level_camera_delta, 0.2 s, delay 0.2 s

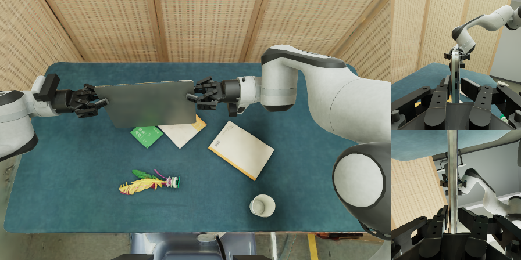R -14 638 382, -100 0 -8, 7 -22 -97, 18. L -282 646 367, 100 -3 7, 6 -23 -97, 18. Camera 851, 1 93 37, 100 -1 0

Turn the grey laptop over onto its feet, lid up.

R427498507476492497482 L412492480477492500482
